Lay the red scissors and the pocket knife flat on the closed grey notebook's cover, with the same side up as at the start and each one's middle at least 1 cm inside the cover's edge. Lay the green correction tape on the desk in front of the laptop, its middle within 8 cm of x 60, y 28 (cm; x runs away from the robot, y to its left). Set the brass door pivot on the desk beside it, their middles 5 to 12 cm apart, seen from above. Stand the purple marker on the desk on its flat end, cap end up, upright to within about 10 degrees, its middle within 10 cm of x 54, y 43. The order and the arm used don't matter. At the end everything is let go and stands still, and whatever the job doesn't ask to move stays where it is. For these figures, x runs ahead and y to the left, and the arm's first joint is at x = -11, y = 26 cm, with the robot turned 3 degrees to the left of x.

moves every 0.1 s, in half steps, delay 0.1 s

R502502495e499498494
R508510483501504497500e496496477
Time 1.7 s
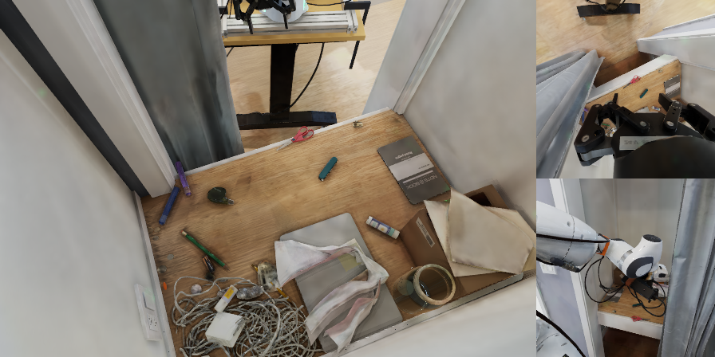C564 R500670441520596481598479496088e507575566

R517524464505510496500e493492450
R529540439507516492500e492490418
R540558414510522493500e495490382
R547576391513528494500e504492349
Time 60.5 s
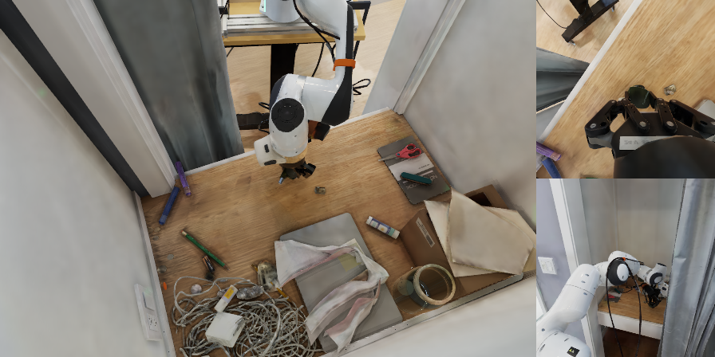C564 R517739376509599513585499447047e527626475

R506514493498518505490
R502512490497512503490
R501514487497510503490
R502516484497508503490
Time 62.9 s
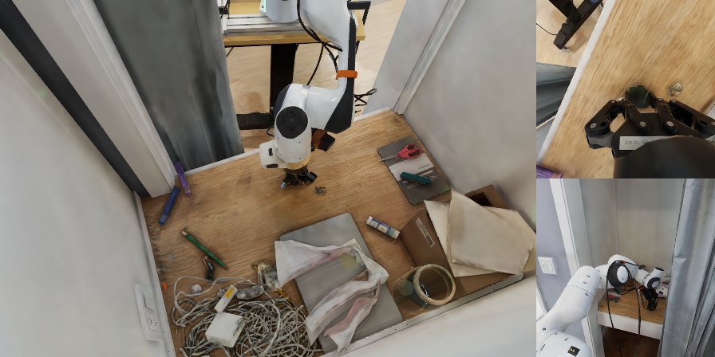C564 R519748374508599511578500438047e529631474

R498500505
R499500507
R499500507
R500500504
R500500504
R500500504
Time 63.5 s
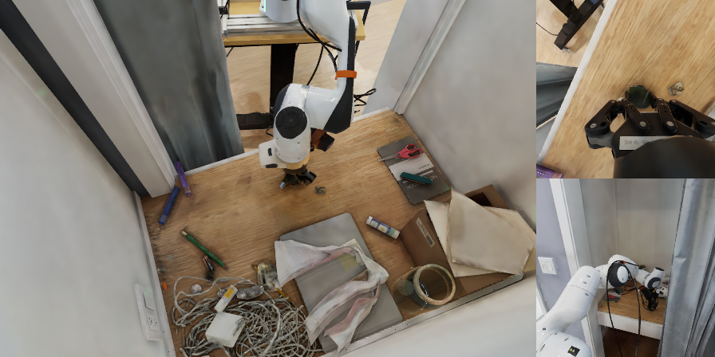C564 R518748375508599511578501438047e529631474

hold
hold
R501500502499500498521
R501500502499500498521
R501500502499500498521
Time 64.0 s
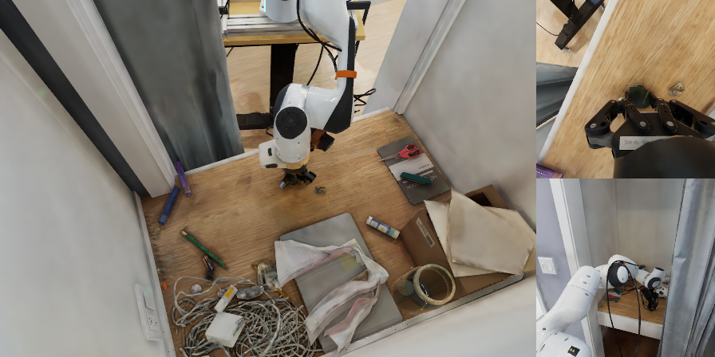C564 R518748375508599512578501438053e529631474

R501498502499500498514
R503496501499498498506
R504496500
R504496500
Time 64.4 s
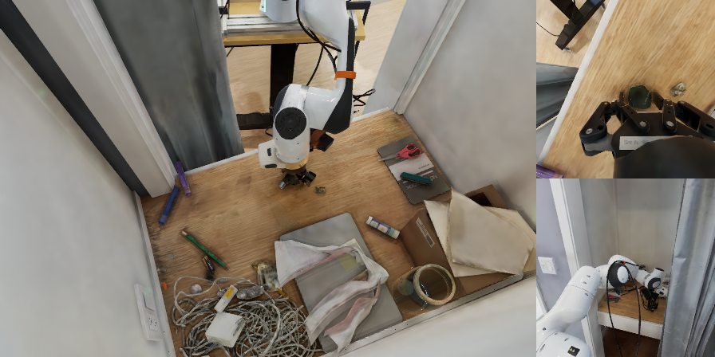C564 R518748375508599512578501438068e529631474

R504496500
R504496500
R504496500
R504496500
R504496500
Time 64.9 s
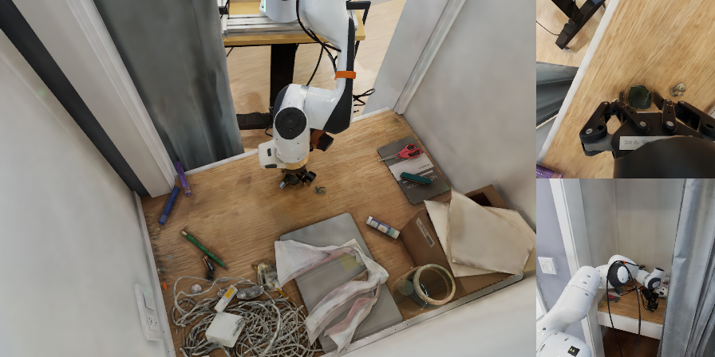C564 R518748375508599512579501439068e529631474

R504474498
R502454499
R492430501498508501500
R482412504499516503500
